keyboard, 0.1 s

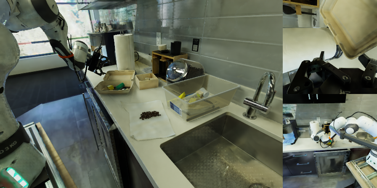R -267 330 1087, 69 55 47, -46 83 -31, 88. Camera 418, -2 46 89, 100 5 0

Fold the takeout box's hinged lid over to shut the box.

> d1 r14 s7 x1
